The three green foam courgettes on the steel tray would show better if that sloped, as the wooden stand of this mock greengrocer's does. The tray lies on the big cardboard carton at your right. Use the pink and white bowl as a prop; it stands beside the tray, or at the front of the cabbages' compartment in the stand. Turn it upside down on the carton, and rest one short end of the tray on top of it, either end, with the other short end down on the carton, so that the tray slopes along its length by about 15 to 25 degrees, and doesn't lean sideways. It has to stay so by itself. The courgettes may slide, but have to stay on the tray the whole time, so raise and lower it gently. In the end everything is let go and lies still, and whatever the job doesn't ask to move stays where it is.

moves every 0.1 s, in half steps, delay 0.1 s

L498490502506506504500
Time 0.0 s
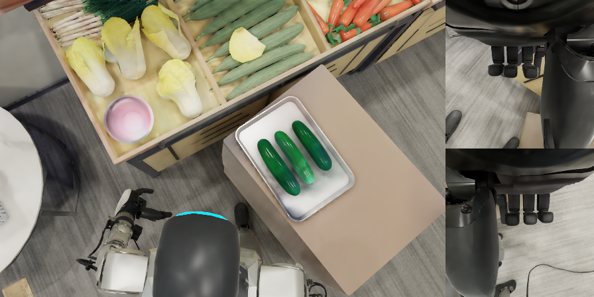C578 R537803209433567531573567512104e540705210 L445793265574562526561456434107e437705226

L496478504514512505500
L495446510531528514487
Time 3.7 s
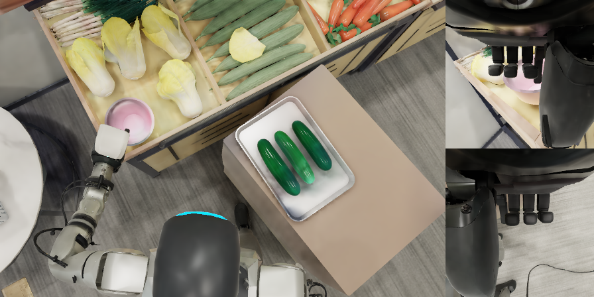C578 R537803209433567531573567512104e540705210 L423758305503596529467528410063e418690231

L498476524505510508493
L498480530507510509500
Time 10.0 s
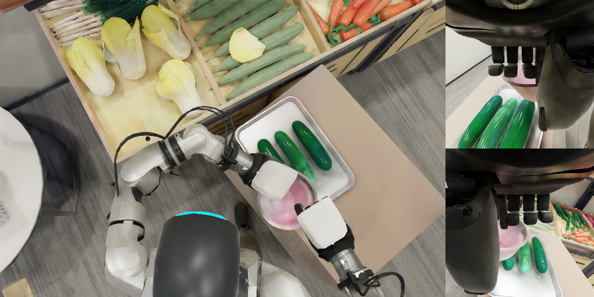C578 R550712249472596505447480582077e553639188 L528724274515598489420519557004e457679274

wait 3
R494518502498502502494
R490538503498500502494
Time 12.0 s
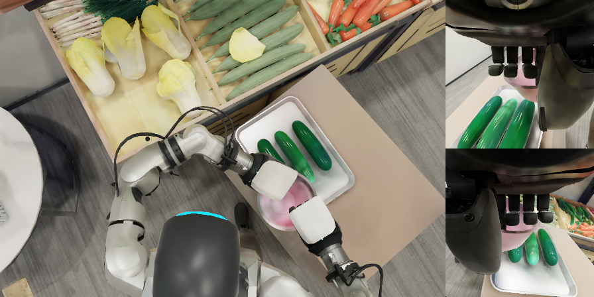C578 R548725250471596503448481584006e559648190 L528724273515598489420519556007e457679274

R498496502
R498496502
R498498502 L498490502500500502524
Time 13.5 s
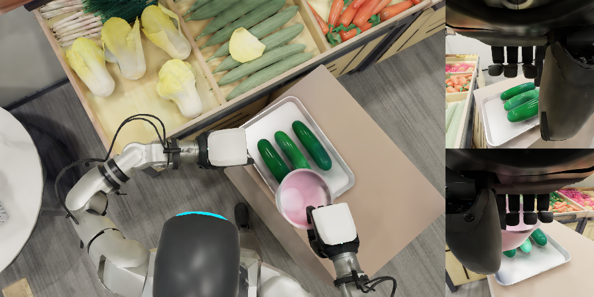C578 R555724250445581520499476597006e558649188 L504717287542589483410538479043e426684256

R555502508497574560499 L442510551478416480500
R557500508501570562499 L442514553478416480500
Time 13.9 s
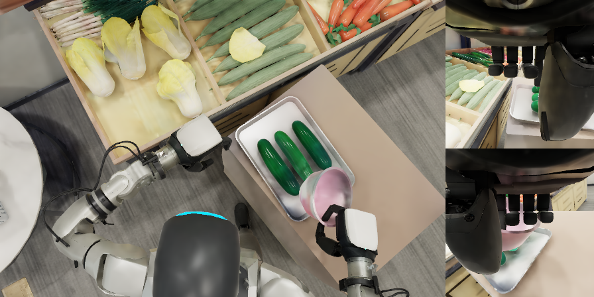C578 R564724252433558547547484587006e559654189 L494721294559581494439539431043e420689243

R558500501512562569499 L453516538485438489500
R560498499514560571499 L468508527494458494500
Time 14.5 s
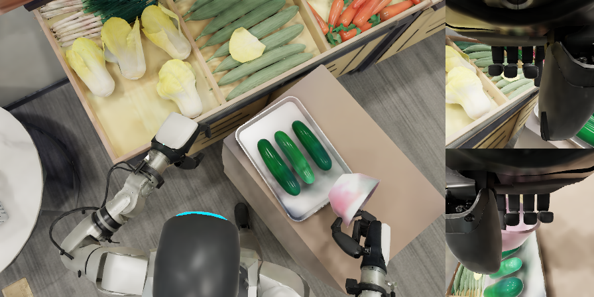C578 R576723254446504584583519552006e559667189 L487724299565576506468535412043e422694236

R555496488528544574499 L498500498504502506500
R555498488530542574499 L500500498504502506500
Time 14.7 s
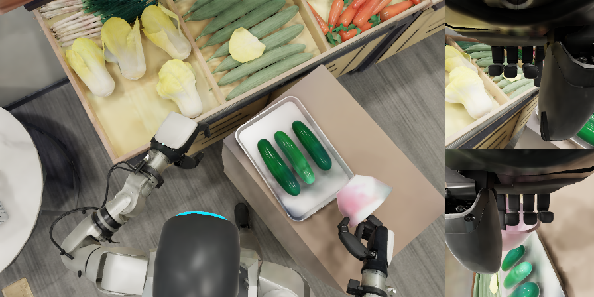C578 R581723253460485590584534543006e558673189 L487724299565576507469534411043e422694236

R555498486532542574499 L500500496504502506500
R557496485536540571499
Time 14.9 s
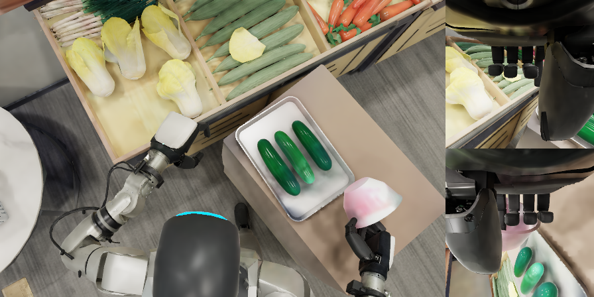C578 R585723253477469592579550536006e556677189 L487723299564577507468535412043e422694236

R555496486538538571499 L502502496
R555498484540536571499
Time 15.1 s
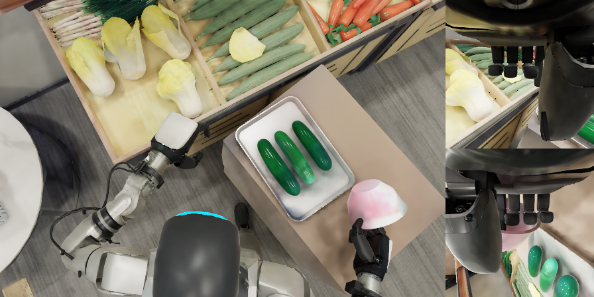C578 R589723252497455589571562534006e555682190 L487723299563577508467536413043e422694236

R553500482542536573499
R553506480542536573499
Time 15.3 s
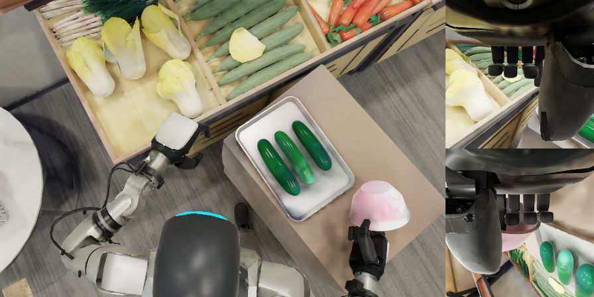C578 R593724252517446582559572535006e554685192 L487724299563577508467535413043e422694236

R548508478544534573499e484542523
R542510479537530561499e484538521
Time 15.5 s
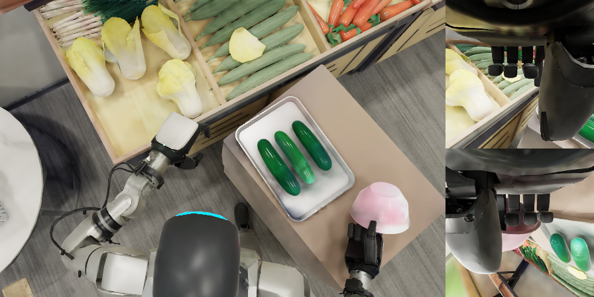C578 R597725251539442572546580539006e553689194 L487724299563577507467535413043e422694236

R534512479530524552499
R521504488521512532499
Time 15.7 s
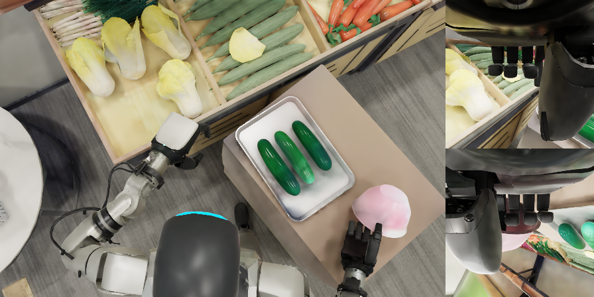C578 R600727249551443564538582542006e552692196 L487724299563577507467535413043e422694236

R517500489516510521499
R511496489509506509499
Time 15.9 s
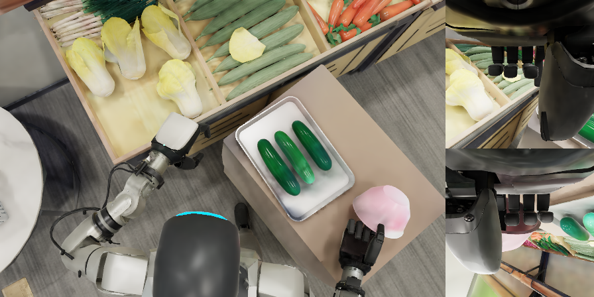C578 R601728249560446558530583546006e552693198 L487724299563577507467535413043e422694236

R507494493504504504499
R504492498
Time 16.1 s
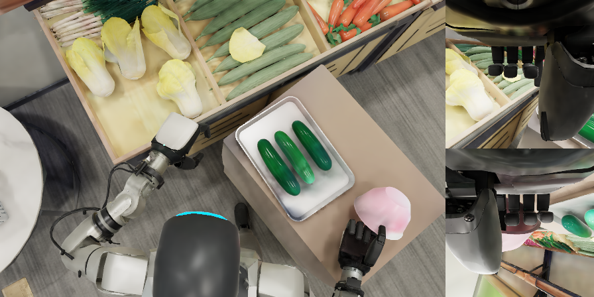C578 R602728248562447557529584546006e551693198 L487724299563577507467535413043e422694236

R504490500
R504490500
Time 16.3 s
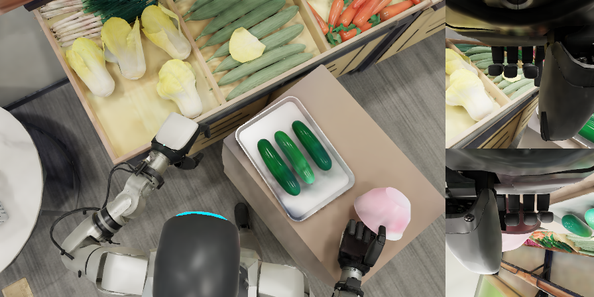C578 R602728248563447557529584547006e551693198 L487724299563577507467535413043e422694236

R504492498
R504492498
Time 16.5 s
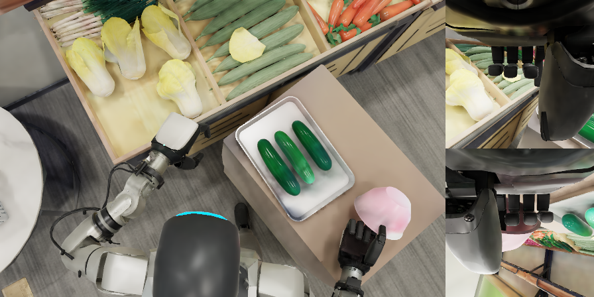C578 R602728248563446557529583547006e551693197 L487724299563577507467535413043e422694236

R502494498
R502496498
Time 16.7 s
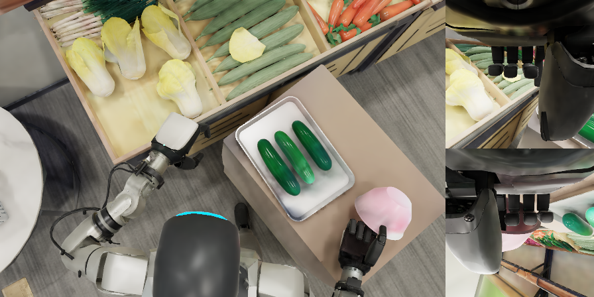C578 R602728248563446556529583547006e551693197 L487724299563577507467535413043e422694236

hold
hold
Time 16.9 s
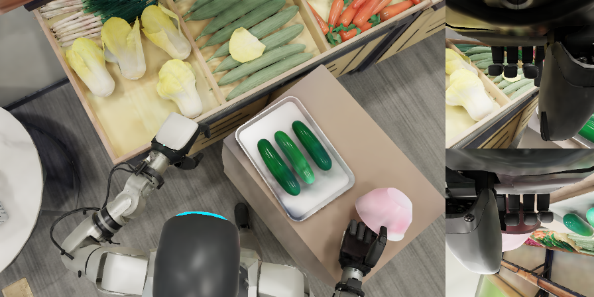C578 R602727248563446556530583547006e551693197 L487724299563577507467535413043e422694236

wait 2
R500510502
R500520502
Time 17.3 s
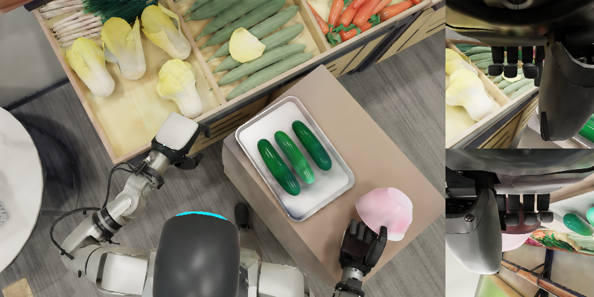C578 R603727248562445555530582548006e552694198 L487724299563577507467535413043e422694236

R498524500
R494528496494498500499
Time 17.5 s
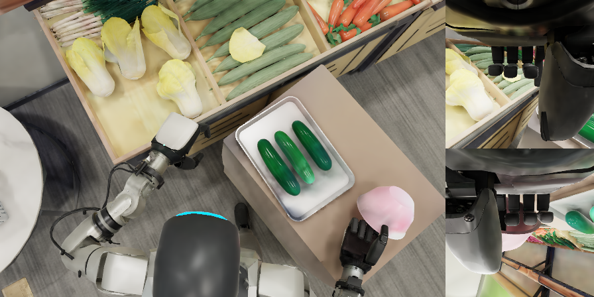C578 R603728248563444554531582549005e552695201 L487724299563577507467535413043e422694236

R484518479488496499523
R475510466480496500523
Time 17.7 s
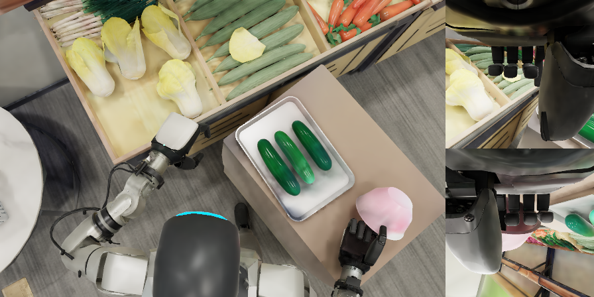C578 R603730247562445555531583547007e552694200 L487724299563577507467535413043e422694236

R467502461470496498540e451470414
R466494471466498497531e439466417
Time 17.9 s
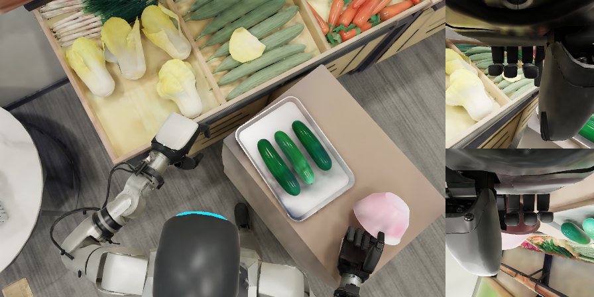C578 R600731241563451560531587539031e549692194 L487724299563577507467535413043e422694236

R467496483455494492540
R471494492449492488529
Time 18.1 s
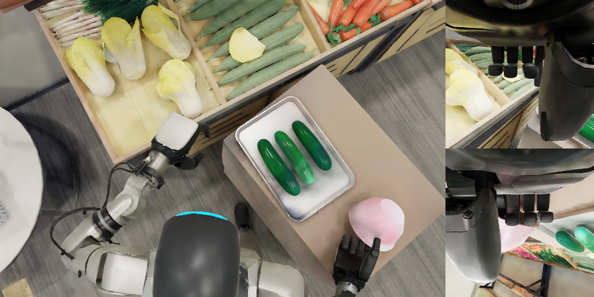C578 R597730238561458567531591528055e544688187 L487724299563577507467535413043e422694236

R466514505443492488540
R463528509439494489530
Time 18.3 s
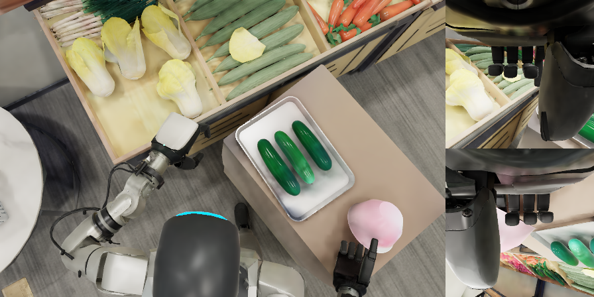C578 R594731238558469575533593513079e541684182 L487724299563577507467535413043e422694236

R467542513433496489520e464484481
R469552514429496490510e473494490
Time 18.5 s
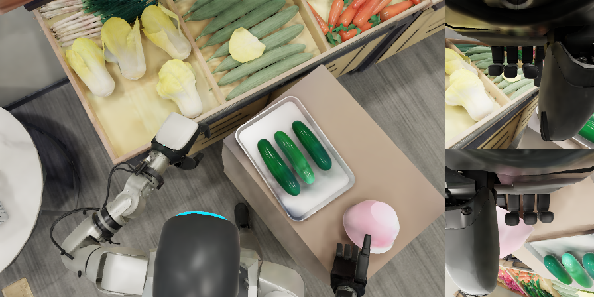C578 R591735239557482580535593496094e538682180 L487724299563577507467535413043e422694236

R477552512427494488506
R481552508427494486500
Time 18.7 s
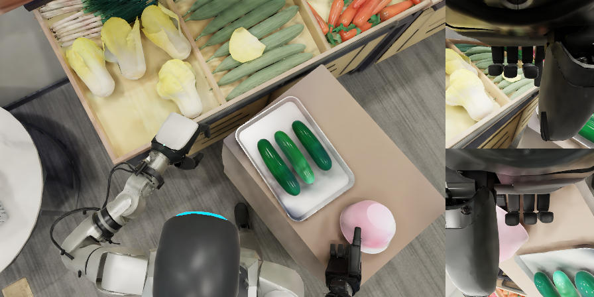C578 R589739241555498583538590478096e537682180 L487724299563577507467535413043e422694236

R482546505431494487500
R484544499431496487500
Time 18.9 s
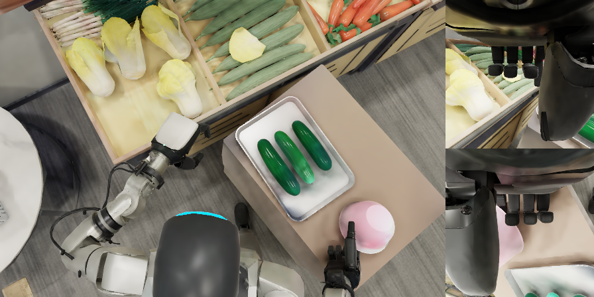C578 R587744242554513583541582460096e538682180 L487724299563577507467535413044e422694236

R487530491441496489500
R487520485449496490500
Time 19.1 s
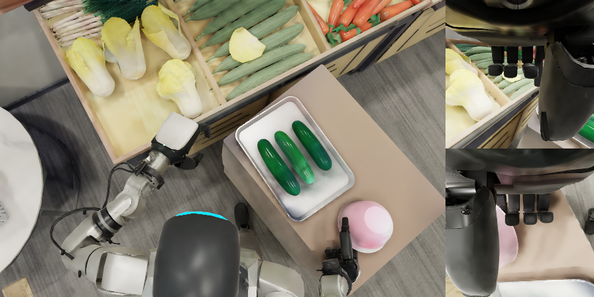C578 R586746242553526580544573447096e541683182 L487724299563577507467535413044e422694236

R483514465457496491500
R479512458463498493500
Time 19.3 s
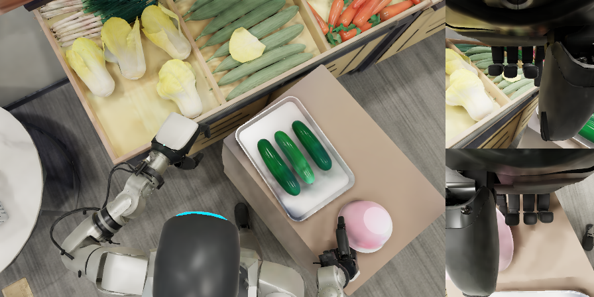C578 R585748240553535577546565439096e542684182 L487724299563577507467535413044e422694236

R476508450473498494500
R475506444480498496500
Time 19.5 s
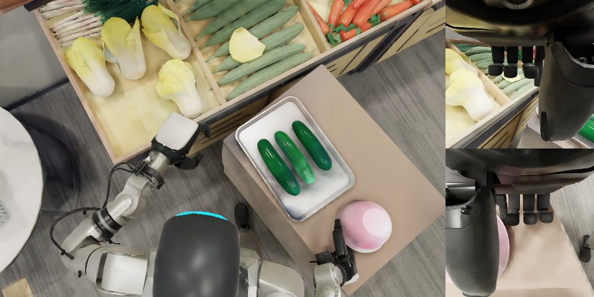C578 R583748237553540575547560435096e541683182 L487724299563577507467535413044e422694236

R482500449486498497500
R487496461492498497500
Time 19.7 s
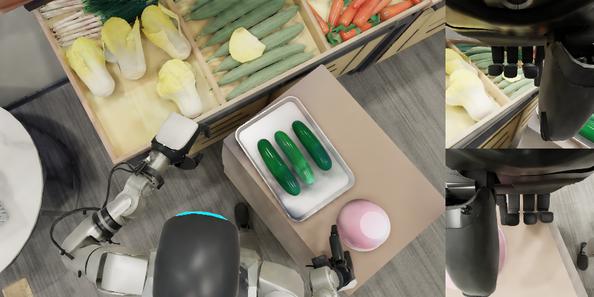C578 R581748232553543573547557432096e540681180 L487724299563577507467535413044e422694236

R494496478
R499496488
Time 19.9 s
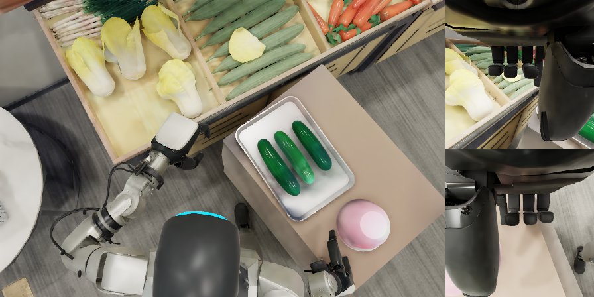C578 R580748230552544573547557432096e539680179 L487724299563577507467535413044e422694236

R502498494
R502498494
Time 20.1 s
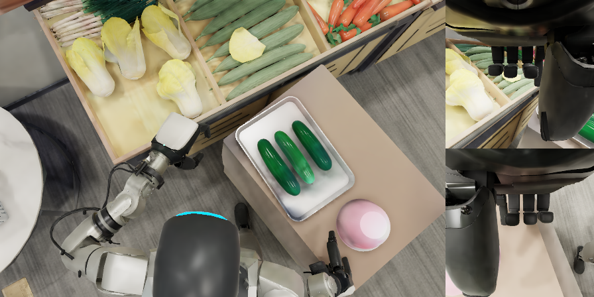C578 R580748231552544574547557433096e538679179 L487724299563577507467535413044e422694236

R503500492
R503500492
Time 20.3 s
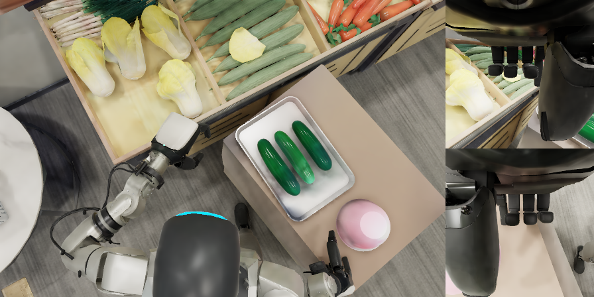C578 R580748231552543573548557433096e538679179 L487724299563577507467535413044e422694236

R503500492
R502500494
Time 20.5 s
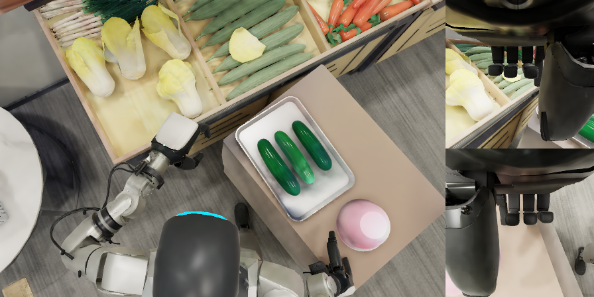C578 R580748230553544573548556432096e538679179 L487724299563577507467535413044e422694236

hold
hold
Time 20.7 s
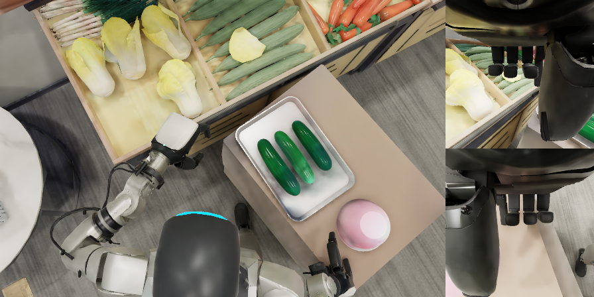C578 R580748230553544573548555432096e538679179 L487724299563577507467535413044e422694236

hold
R498496502499494492500
R496494502501486486500
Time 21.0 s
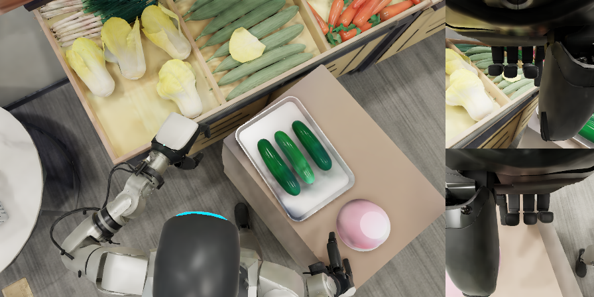C578 R580747230553543573549554432096e537679179 L487724299563577507467535413044e422694236

R489484507499464466500
R485476511498446450500
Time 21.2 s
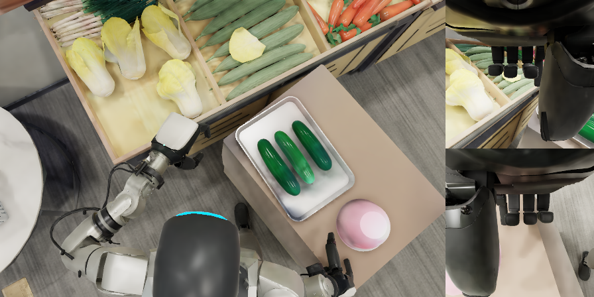C578 R579747229551540577558550436096e535678178 L487724299563577507467535413044e422694236

R475474518491428437500
R470474522487420433500
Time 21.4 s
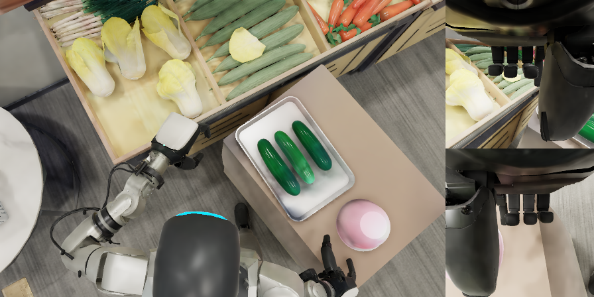C578 R578744230542533584576537447096e531677176 L487724299563577507467535413044e422694236

R464482523479416431500
R460486523475414434500
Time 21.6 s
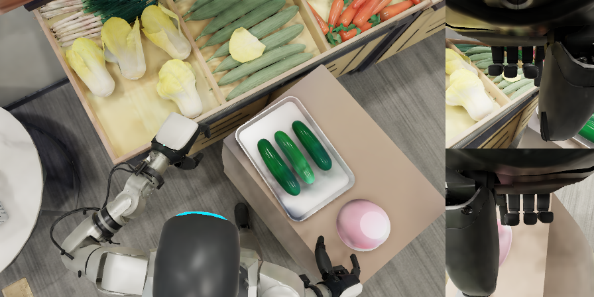C578 R577743231532531590589522461096e530676176 L487724299563577507467535413044e422694236

R464494525469414438484
R468498525465416439484
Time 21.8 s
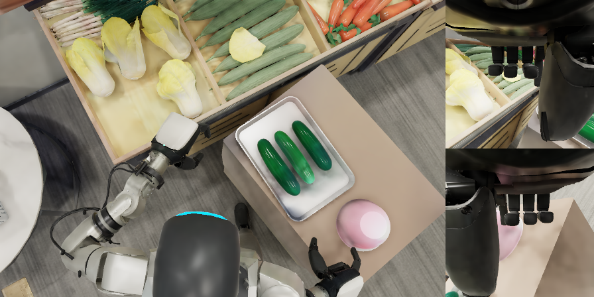C578 R573741234511535593599496490096e531675176 L487724299563577507467535413044e422694236

R478504526463418439473
R482506529461420439483
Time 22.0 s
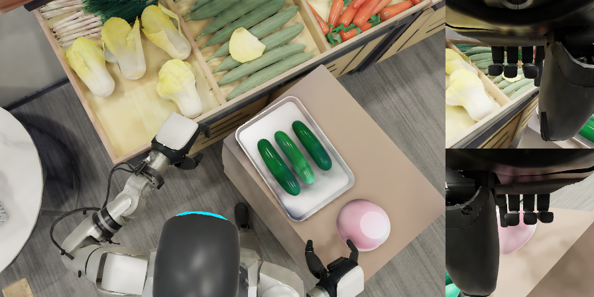C578 R571741236495545589596478516075e535675176 L487724299563577507467535413044e422694236

R491510533459422439476
R497510534459424439483
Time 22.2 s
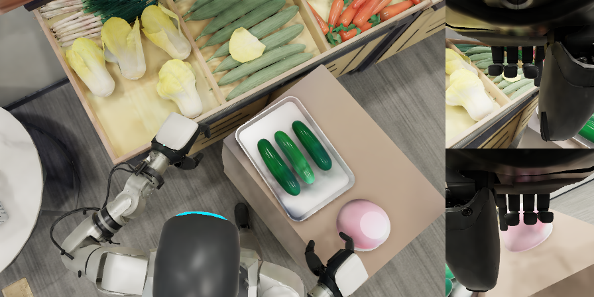C578 R570742239483557581584465542056e539674177 L487724299563577507467535413044e422694236

R501512540457426437494
R502510546459426435500
